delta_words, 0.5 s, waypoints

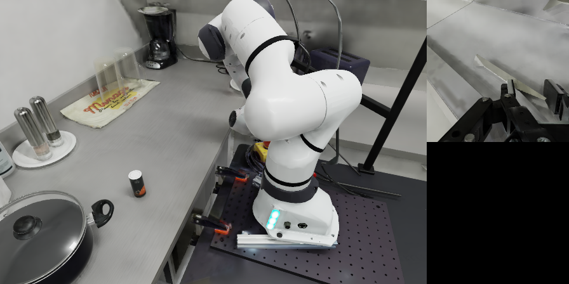R 358 756 954, 83 52 20, -55 71 45, 39. Camera 682, 0 62 79, 100 0 0

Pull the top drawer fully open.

R left 11 up 2 near 31 tipnear 9 cw 2 tipleft 3 close 39
